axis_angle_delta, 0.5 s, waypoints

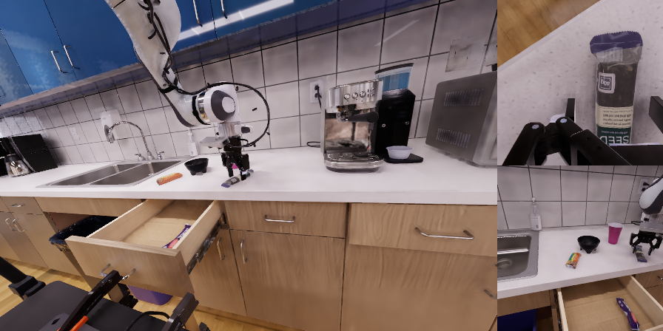R 629 -50 203, -2 1 -100, 46 89 -1, 74. Camera 85 -306 432, 90 33 -30, 30 -94 -14

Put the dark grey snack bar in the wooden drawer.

position: 0.5 -0.1 -1.0; rotation: -0.10 -0.99 0.00 1.2; gripper: 3.1
